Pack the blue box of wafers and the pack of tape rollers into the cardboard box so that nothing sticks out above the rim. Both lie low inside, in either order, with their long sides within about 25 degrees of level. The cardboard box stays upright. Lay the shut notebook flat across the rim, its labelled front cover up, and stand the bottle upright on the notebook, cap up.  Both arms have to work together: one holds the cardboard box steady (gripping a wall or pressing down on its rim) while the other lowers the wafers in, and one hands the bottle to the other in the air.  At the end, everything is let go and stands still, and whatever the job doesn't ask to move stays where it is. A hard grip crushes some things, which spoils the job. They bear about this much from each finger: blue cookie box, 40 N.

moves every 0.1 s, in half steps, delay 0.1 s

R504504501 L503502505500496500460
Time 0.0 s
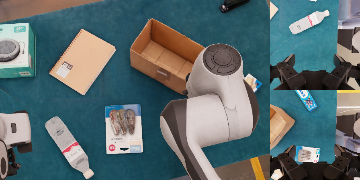C573 R540741312501600498521498402085e566656198 L422742286501600498520498402085e443656172

R508510502500496500500 L508502508498494500460
R523532508500488500500 L526508527497478497460
R540556514500480500500 L542514548493462494471
R567594521500468500500 L567524579488442491486
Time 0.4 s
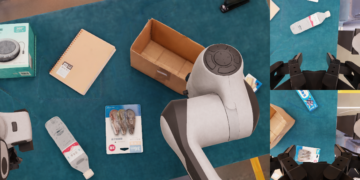C573 R540742313500600499524499403085e566655199 L424742287502600499525498403050e443656173

R590624527500458500500 L583534604482426489500
R604646530498452500500 L596542625476414488500
R608656531499448498500 L601548639472408487500
R606656531499448498500 L601552645469404486500
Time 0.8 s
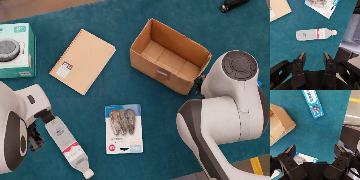C573 R552757317499600501542501409085e566653206 L436744299507600496558493419041e443651186

R602652530499448498500 L603552648468404488500
R589630524497456495500 L603550646466402489500
R577612522497462495500 L605548646466402489500
R554580516497472495500 L608546645463404491500
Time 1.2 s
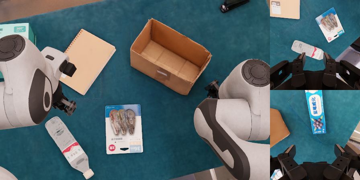C573 R566777321498600501563503422085e567649222 L452750318515598489589482458041e441648211

R536552511497480495500 L608544643463404493500
R520528509497488495500 L611544641458406494500
R510512509499492496500 L614544638456406493500
R507506506500494498500 L618544639454408495500
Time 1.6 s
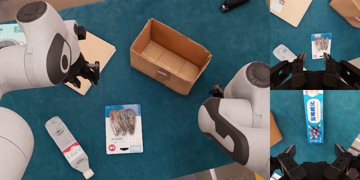C573 R571785322499600500569501427085e566648232 L467755337524596484597477509041e438653235

R507504506500494498500 L619544640451410498500
R505506503499494498500 L616544637451412500500
R505506503 L613544634450416502500
R506506501 L596542619456428501500
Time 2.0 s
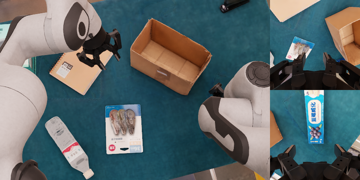C573 R571785323499600500570501428085e566648233 L483760355533592478581484557041e437665257

R504506501 L581538603460440502500
R501506502 L556528574471458501500
R501504502 L536520552479474501500
L521510532488486499500
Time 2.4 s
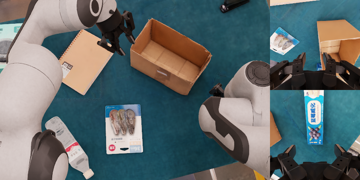C573 R571786323500600500571500429085e566648234 L494764369539588473561497579041e441679272

L512504517492492500500
L508502508494494499500
L507504504494496499500
L508506502494498499500
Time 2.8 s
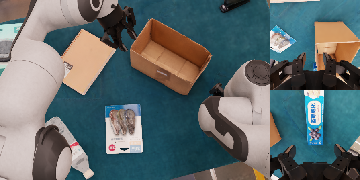C573 R572786323500600499571499430085e566648235 L495764371541587473558498582041e442683275

L508508502494498500500
L507508504
L507508506
L505506505
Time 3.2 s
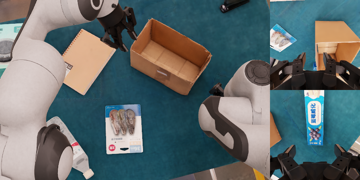C573 R572786323500600499571500429085e566648235 L496765371541587471557500582041e442684275

L501502502
hold
L498496500
L499496498
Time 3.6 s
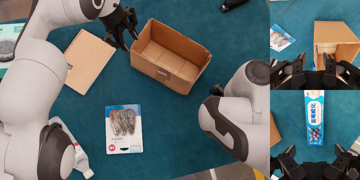C573 R572786323500600499571500429085e566648235 L497766372541586471557501582041e443686276

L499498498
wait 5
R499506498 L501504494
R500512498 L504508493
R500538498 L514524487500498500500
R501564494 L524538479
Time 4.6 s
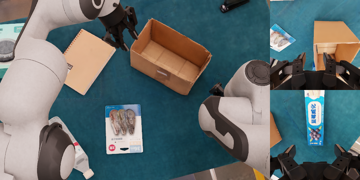C573 R572786324500600500571500429085e566648236 L497766372541586471557501582041e443686276

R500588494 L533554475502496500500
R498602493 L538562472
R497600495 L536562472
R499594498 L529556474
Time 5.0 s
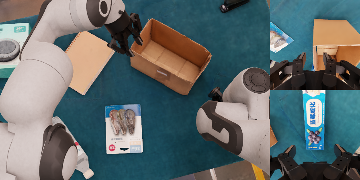C573 R572795323500600502571501430085e564649244 L501773369541586471556501583041e444686276

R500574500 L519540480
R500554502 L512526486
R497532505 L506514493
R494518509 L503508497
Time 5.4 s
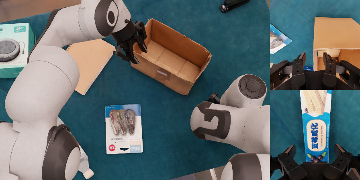C573 R573805322500600500572500430085e561651256 L504779367541586471556502583041e445686276

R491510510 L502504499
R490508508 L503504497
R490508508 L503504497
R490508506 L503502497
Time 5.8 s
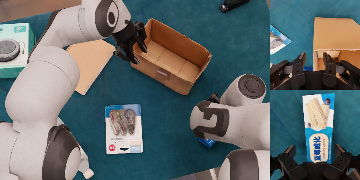C573 R573806322501600500572500430085e560651258 L504780367541586471555501583041e445686276

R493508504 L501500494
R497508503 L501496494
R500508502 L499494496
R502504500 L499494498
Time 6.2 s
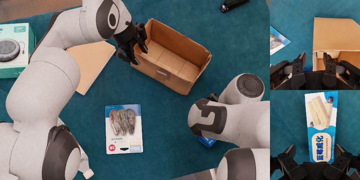C573 R572806323500600500571500430085e560652259 L505780366541587472555501584041e445685276

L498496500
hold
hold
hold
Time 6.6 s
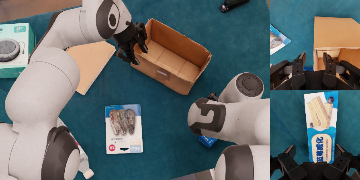C573 R572807323500600499571499429085e559652260 L505779366541587472555500583041e445684275

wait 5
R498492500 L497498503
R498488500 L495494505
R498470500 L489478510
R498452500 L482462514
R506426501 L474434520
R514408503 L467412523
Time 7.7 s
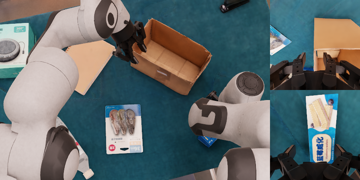C573 R572805324500600500572500430085e560651257 L503778367541587473555500583041e445684275

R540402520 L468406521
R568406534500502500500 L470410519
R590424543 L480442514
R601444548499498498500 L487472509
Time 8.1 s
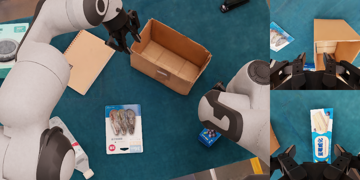C573 R576792329498600501571502430085e564649247 L498765370542587473556499583041e443682274

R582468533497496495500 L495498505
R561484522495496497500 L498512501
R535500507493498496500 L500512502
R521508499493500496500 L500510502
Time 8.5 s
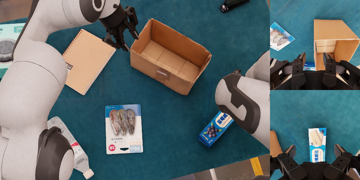C573 R586785335499600504572503431085e566649245 L497763371542587474556498583041e443682274

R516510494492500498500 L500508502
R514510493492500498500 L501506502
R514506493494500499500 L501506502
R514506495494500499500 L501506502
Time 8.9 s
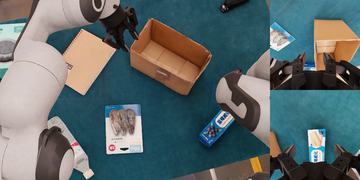C573 R587786335499600503572502431085e566649246 L497764371542587473556499583041e443682274

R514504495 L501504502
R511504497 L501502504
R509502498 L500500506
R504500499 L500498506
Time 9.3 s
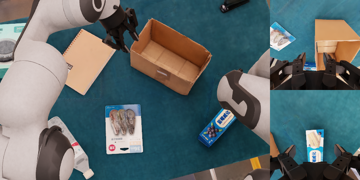C573 R588786335499600500572501431085e566649247 L497765370542587472556500583041e443683274

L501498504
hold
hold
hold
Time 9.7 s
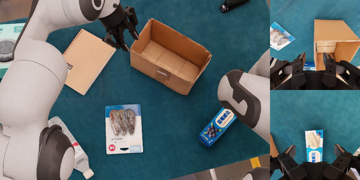C573 R589786335500600500572500430085e565649248 L497764371542586472555500583041e443683275

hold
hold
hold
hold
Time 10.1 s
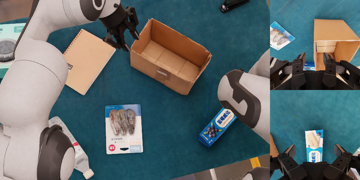C573 R589786335500600500572500431085e565649248 L498764371542586472555500583041e443683275

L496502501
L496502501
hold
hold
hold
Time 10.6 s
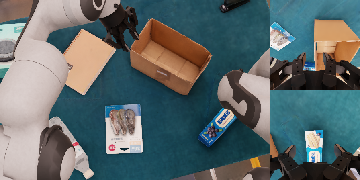C573 R589786335500600500572500431085e565649248 L497764371541587472555500583041e443684275

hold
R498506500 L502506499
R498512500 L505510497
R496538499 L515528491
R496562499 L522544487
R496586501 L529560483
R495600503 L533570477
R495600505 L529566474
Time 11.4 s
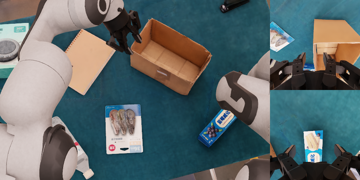C573 R589792334499600500572500431085e564650252 L500770370541587472556501583041e444685275

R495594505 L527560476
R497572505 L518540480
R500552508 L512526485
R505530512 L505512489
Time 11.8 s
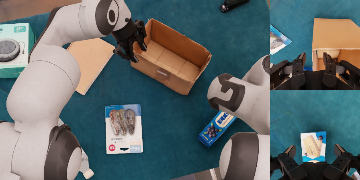C573 R587803333500600499573499432085e562654264 L504779367540587471556502583041e446686276

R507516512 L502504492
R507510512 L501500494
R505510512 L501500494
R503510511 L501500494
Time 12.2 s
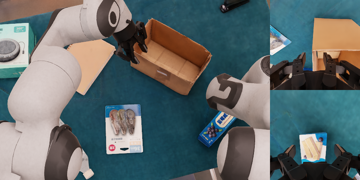C573 R588805333500600498573499432085e561655266 L504780367540587471556502583041e446686276

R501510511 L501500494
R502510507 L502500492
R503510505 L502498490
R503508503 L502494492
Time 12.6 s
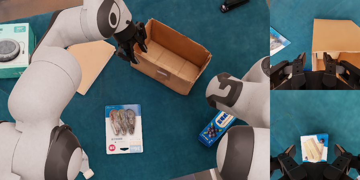C573 R588806334500600500572500431085e561655267 L504781367540587472555501583041e446686276

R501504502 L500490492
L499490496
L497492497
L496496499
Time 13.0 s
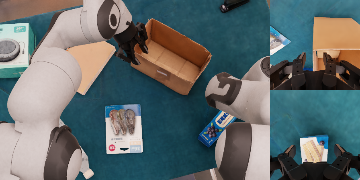C573 R588807335500600500572500431085e561656268 L505780366541587472555500583041e446685275

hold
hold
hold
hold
